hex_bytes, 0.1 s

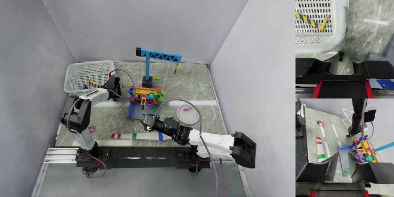R -9 769 318, -87 18 45, 34 -44 83, 36. L -209 905 554, -6 80 59, 99 -2 13, 33. Camera 952, 2 86 50, 100 -2 0

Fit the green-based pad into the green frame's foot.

80080080080080080092A7FE7FD7FC8008008009E7
